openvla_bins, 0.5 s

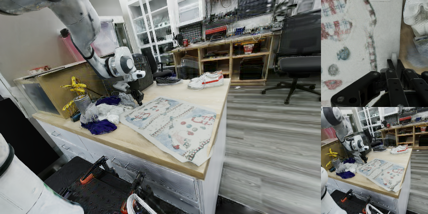R -135 -22 856, 22 85 47, -67 -22 71, 9. Camera 381, -21 -86 -47

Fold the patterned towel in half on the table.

115 59 91 127 128 128 1
